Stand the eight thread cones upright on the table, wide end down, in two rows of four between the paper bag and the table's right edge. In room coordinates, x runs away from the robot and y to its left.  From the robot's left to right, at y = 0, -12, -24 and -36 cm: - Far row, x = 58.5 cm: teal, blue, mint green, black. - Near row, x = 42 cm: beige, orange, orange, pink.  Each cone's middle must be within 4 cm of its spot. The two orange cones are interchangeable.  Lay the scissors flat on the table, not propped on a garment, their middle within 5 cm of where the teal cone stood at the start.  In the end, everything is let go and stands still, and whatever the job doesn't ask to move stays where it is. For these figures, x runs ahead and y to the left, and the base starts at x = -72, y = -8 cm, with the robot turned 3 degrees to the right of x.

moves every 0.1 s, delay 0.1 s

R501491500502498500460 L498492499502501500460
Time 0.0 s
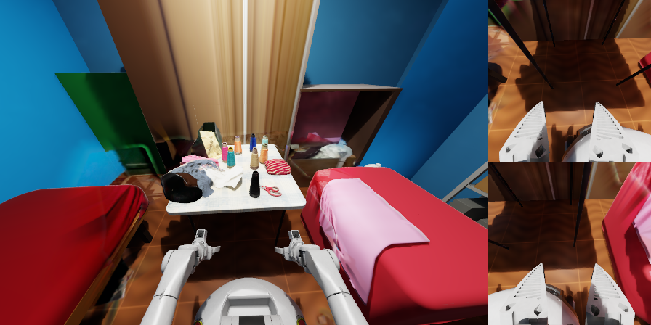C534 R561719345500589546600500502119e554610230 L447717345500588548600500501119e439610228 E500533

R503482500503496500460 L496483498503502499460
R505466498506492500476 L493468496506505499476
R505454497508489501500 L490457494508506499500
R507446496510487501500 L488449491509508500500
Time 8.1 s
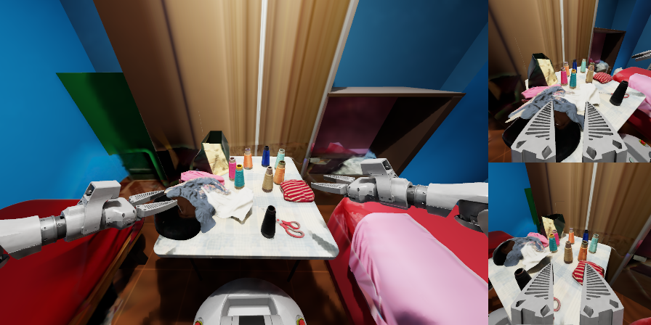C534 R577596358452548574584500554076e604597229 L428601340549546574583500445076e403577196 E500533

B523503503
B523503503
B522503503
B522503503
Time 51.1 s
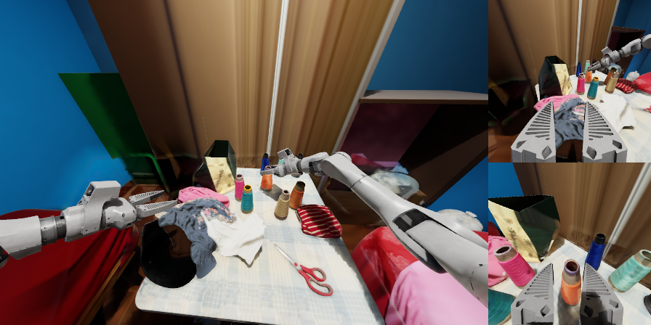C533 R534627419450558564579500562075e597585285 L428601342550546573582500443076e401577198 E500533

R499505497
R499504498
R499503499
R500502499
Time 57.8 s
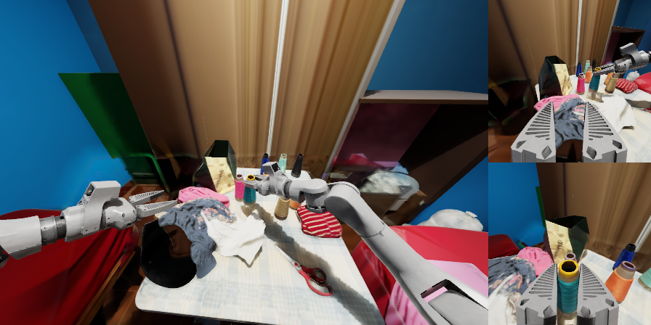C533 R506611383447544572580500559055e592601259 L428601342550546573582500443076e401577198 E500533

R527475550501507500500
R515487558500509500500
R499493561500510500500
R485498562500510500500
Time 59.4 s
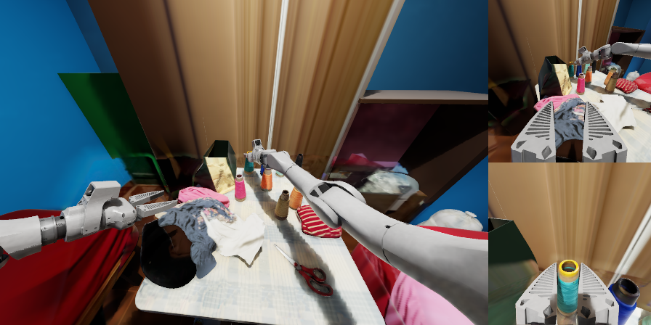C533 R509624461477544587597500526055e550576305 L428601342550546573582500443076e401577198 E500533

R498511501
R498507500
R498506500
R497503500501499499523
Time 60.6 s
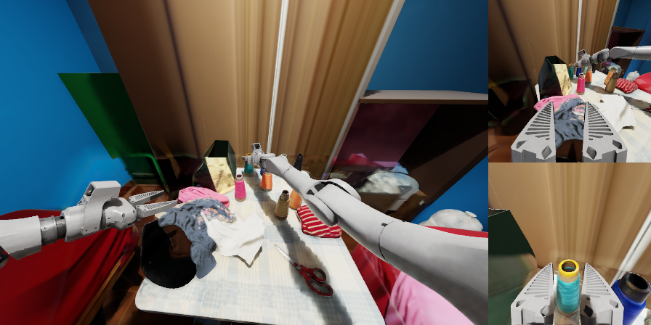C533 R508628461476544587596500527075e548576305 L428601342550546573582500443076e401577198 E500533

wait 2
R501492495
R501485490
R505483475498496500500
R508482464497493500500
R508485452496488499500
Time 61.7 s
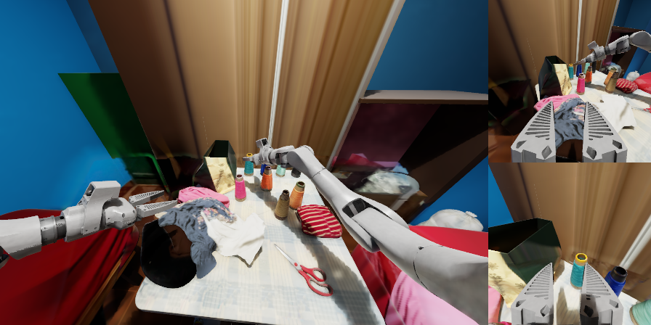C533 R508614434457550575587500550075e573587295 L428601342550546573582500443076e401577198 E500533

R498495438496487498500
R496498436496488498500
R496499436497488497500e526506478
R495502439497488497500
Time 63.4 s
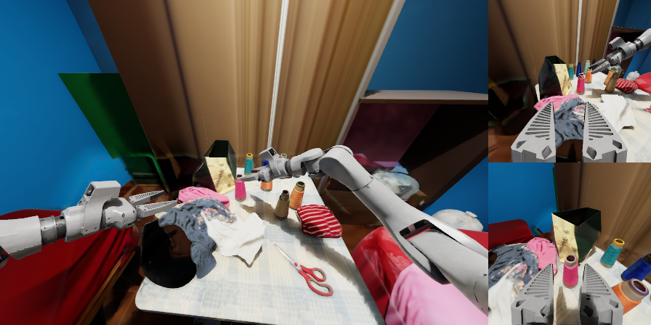C533 R503613389438558552564500577075e596589282 L428601342550546573582500443076e401577198 E500533

R479526522
R475527524
R475526525
R481519520500500500494
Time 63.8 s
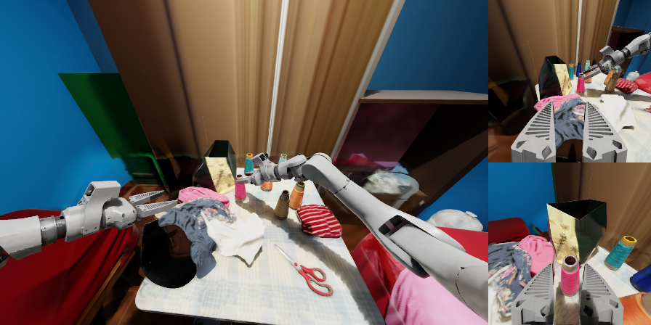C533 R495625396438559552565500576075e590590285 L428601342550546573582500443076e401577198 E500533

R486512514500500500494
R493504508500500500488
R497502503500500500488
R500500501500500500488
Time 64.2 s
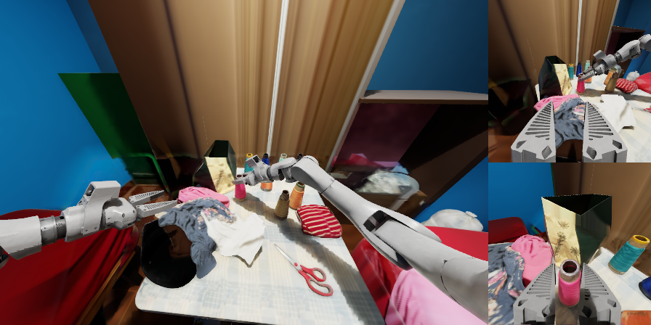C533 R490629401438559552565500576062e584591288 L428601342550546573582500443076e401577198 E500533

R501501501500500500488
R501501501500500500488
R501501500500500500494
R501501500500500500494
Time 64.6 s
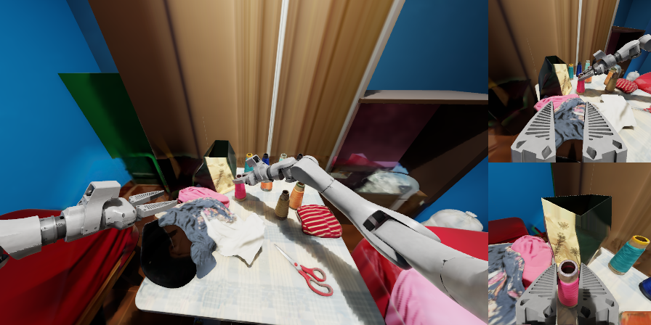C533 R490629401438558552565500576055e584590288 L428601342550546573582500443076e401577198 E500533

R501492500500500500494
R501484500500500500504
R500476501
R500473502
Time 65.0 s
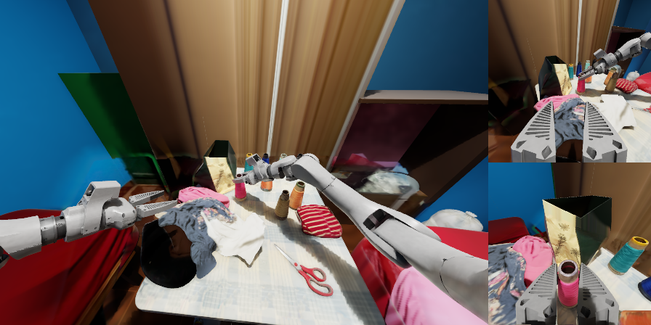C533 R490626400438559552564500577055e584590289 L428601342550546573582500443076e401577198 E500533

R500481502
R499490502
R499495501
R500496501
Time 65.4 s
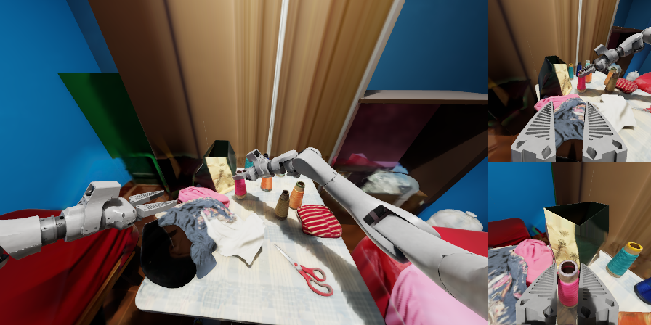C533 R490621401438559552564500577055e584589290 L428601342550546573582500443076e401577198 E500533

R500496501
R500496501
R500496501
R500498500
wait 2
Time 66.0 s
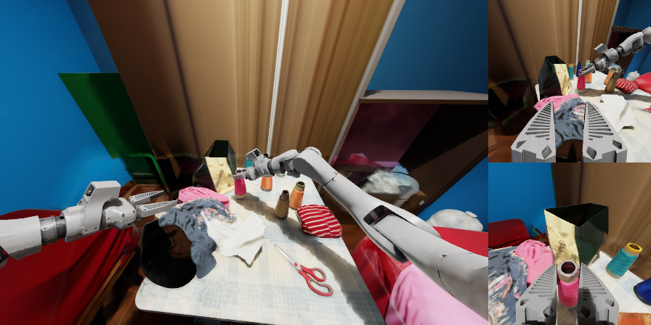C533 R490621401438558552564500576055e584588290 L428601342550546573582500443076e401577198 E500533

hold
R511499499500501500500
R521499499
R540501494500503499500
R553499490500503500500
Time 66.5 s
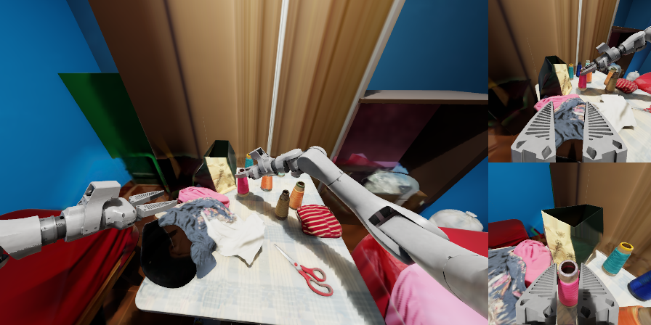C533 R496619401439558554566500575055e588588288 L428601342550546573582500443076e401577198 E500533

R564500485499504499500
R567500482499505499500
R567501481499506499500
R565504480498506499500
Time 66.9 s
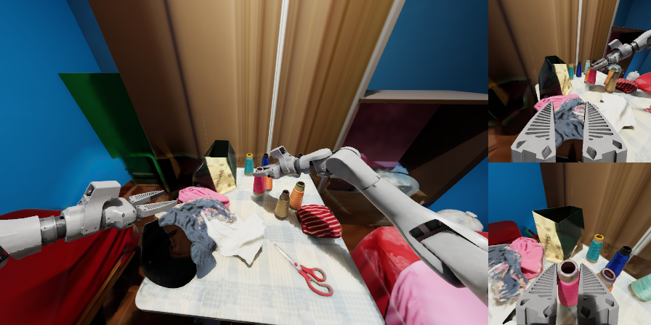C533 R521614398443557559571499570055e602586279 L428601342550546573582500443076e401577198 E500533

R563507496498506499500
R562509511498506499500e514493487
R564507526499507500500e507493499
R562507532500506500500
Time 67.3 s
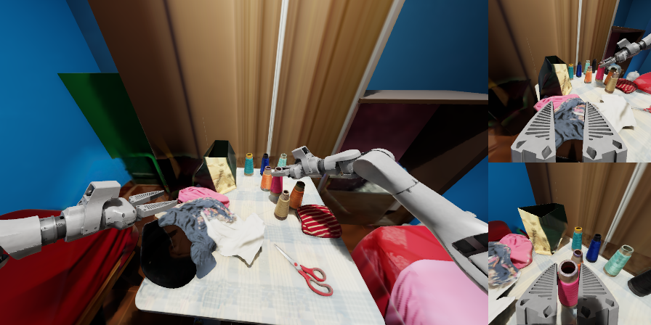C533 R546615399448558563577500564055e612582271 L428601342550546573582500443076e401577198 E500533

R563506533500505500500
R564504531500505499500
R566506523500505499500
R567508516500505500500
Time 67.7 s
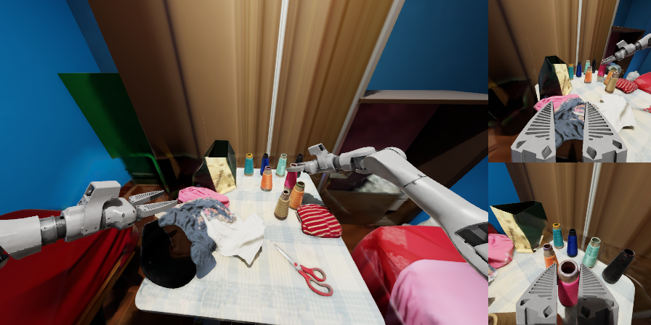C533 R571617411453558566581500558055e614578273 L428601342550546573582500443076e401577198 E500533

R555516507500504499500
R543521501
R525524497
R516525496499501500500
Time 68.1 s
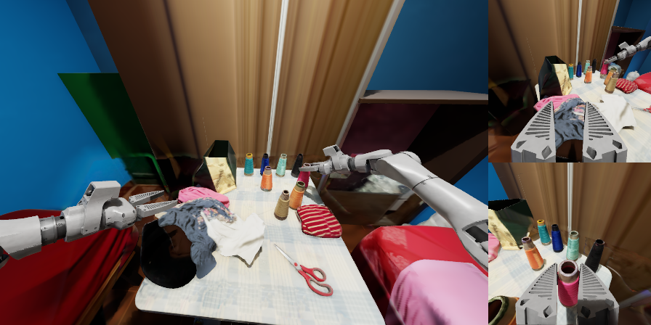C533 R590621415456558569584499554055e615576274 L428601342550546573582500443076e401577198 E500533

R506520496
R502518496
R500515497
R499514496
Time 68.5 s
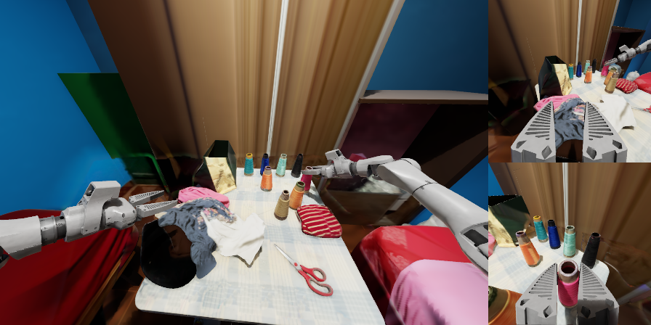C533 R594626415457557569585500553055e614578273 L428601342550546573582500443076e401577198 E500533

R499511496499499499522
R499509496499499499522
R499507496499499500516
R499507496
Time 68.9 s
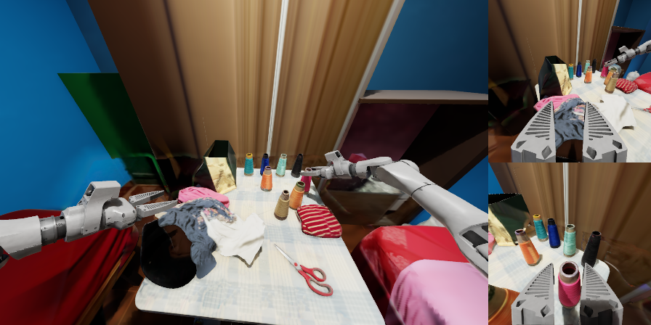C533 R594627414457557569585500553074e614578273 L428601342550546573582500443076e401577198 E500533

R500507497
R499506498
R499503499
hold
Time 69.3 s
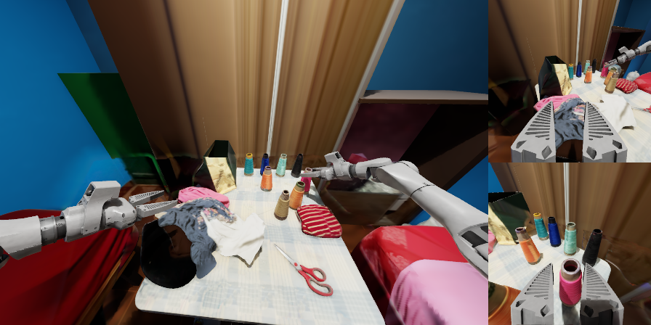C533 R593629414456558569584500554076e614578273 L428601342550546573582500443076e401577198 E500533

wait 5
R503492496
R505485493
R508473480
R508469467500499500500
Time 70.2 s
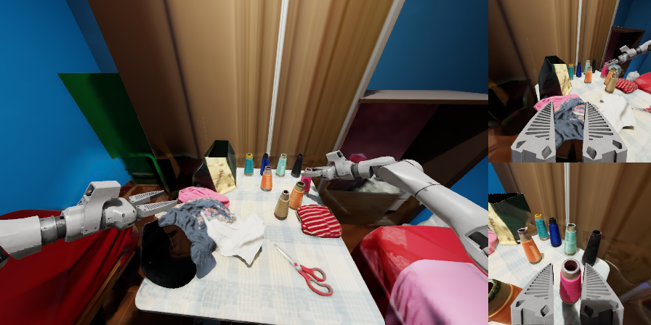C533 R594625412456558569584500554076e616576270 L428601342550546573582500443076e401577198 E500533

R501477453499497499500
R491485444498496498500
R481493439497496498500
R474501437496495499500e503504452
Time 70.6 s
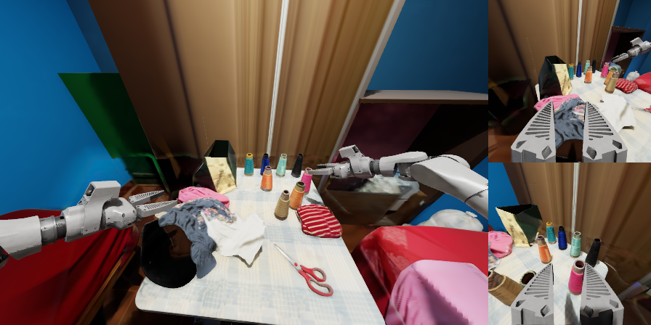C533 R594610396454556569582498557076e625570255 L428601342550546573582500443076e401577198 E500533

R470511439496496500500e494517457
R469511444497497501500
R478510458497498500500
R487509471
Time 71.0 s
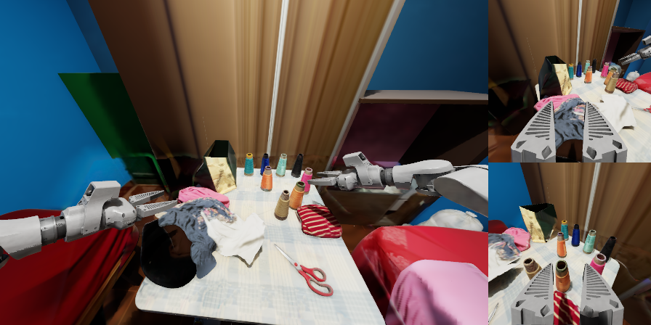C533 R583609375450558565579499561076e625573239 L428601342550546573582500443076e401577198 E500533

R496504486
R499501495
R502499500
R502497501
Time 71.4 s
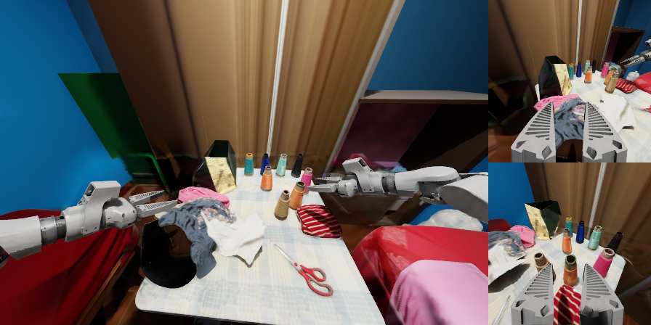C533 R581611369450559563579500562076e624574234 L428601342550546573582500443076e401577198 E500533

R502497501
R502497501
hold
hold
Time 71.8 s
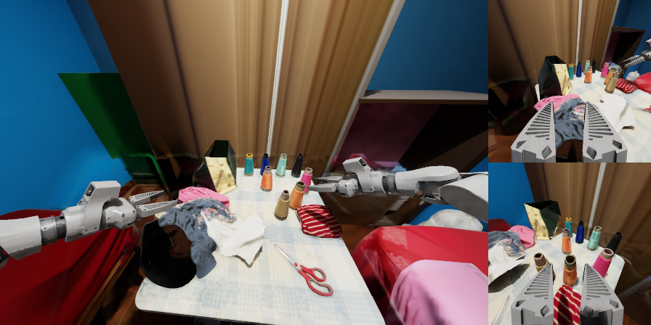C533 R581611369450559564579500562076e624574235 L428601342550546573582500443076e401577198 E500533

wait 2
R495508507
R489517515
R480528527
R476532537
R481522536503500501494
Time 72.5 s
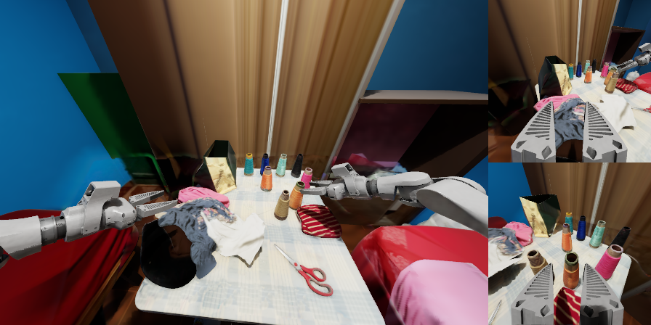C533 R575623375451560562579501562076e623576239 L428601342550546573582500443076e401577198 E500533

R487508532504500501494
R494501519503500500488
R499496510502500500488
R501497504501500500488
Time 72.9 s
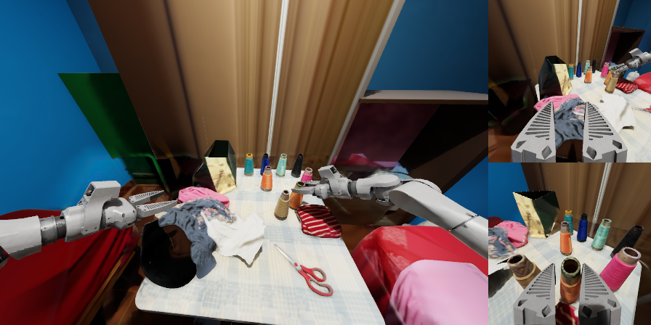C533 R570629383450558564579500562062e621578246 L428601342550546573582500443076e401577198 E500533

R500500501500500500488
R499500501500500500488
R499500501500500500488
R500500500500500500494
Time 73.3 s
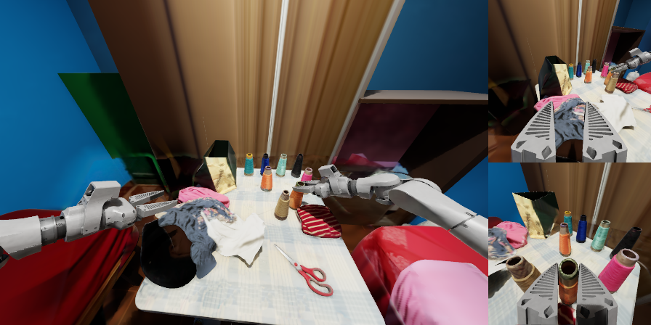C533 R570628384450558564579500562050e621578246 L428601342550546573582500443076e401577198 E500533

R500500500500500500494
R500492500500500500494
R500483500500500500504
R500475500
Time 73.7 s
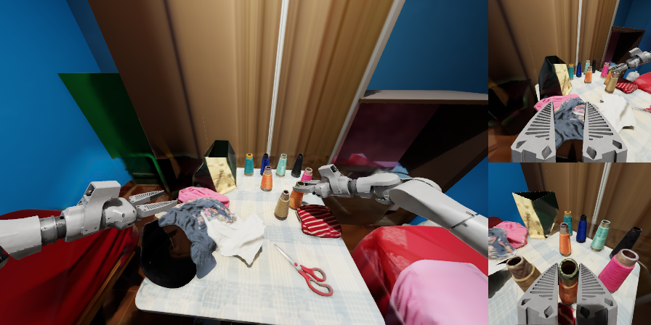C533 R570627384450558564579500561049e622578247 L428601342550546573582500443076e401577198 E500533

R499476500
R499487499
R499494499
R499496500
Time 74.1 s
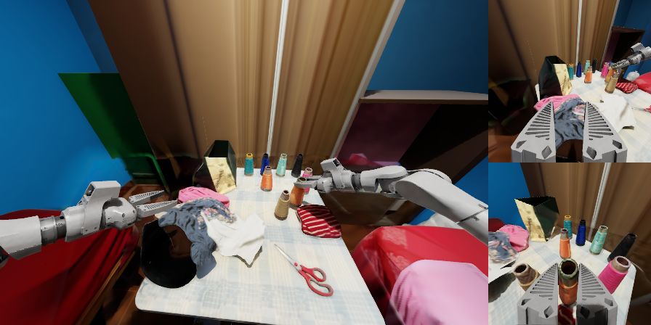C533 R571620384450559564579500562049e623576248 L428601342550546573582500443076e401577198 E500533

R499497500
R499498500
R499498500
hold
hold
